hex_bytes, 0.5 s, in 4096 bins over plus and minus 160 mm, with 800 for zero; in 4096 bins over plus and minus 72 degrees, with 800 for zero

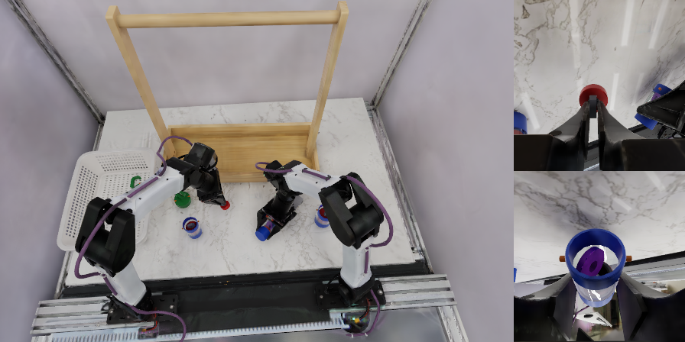R 15 926 310, -28 90 -35, 76 -1 -65, 40. L -128 887 403, 34 92 20, 92 -37 11, 7. Camera 965, -1 87 50, 100 1 0

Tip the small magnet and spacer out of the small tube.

7FD7FF7FD7FA7FD7FFFFF800800800800800800FFF
